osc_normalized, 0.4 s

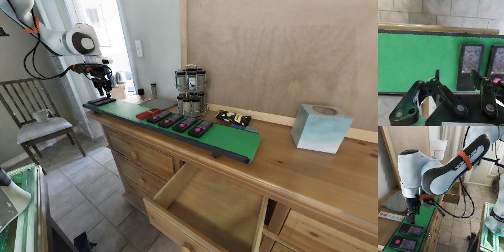R 465 359 101, 1 4 -100, -28 96 3, 62. Camera 250 -611 335, 59 66 -47, 73 -68 -4

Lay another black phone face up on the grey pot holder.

[-0.035, 0.157, -0.044, -0.005, 0.003, -0.004, -0.41]
